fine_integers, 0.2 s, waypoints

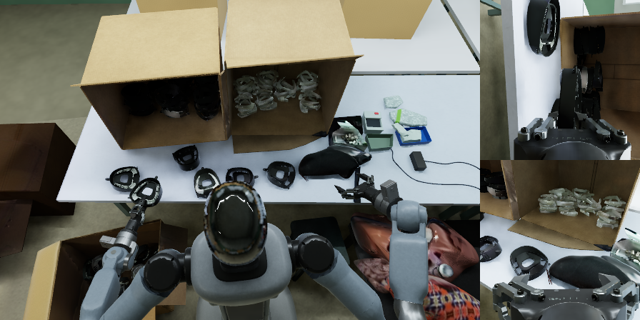R 306 -451 259, 76 30 -57, 38 -92 3, 103. L 381 390 115, 93 -22 -28, 28 -6 96, 26. Camera -189 -1 1303, 52 -4 -85, -11 -99 -2
30628,-45062,25940,-26005,-5382,-13669,10320,38088,38967,11513,15373,12196,9031,2608

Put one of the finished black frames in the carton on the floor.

30628,-45062,25940,-26005,-5382,-13669,10320,32581,46522,7272,16102,13784,8634,0
